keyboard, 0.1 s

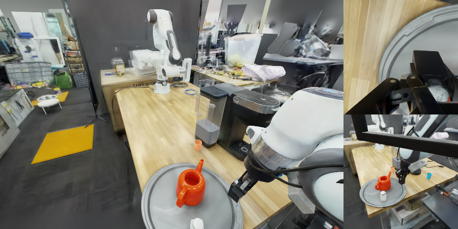R 213 419 256, -16 98 11, -77 -5 -64, 32. Camera 531, 0 50 87, 100 -1 0

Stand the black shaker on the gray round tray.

> a8 f11 s1 x32
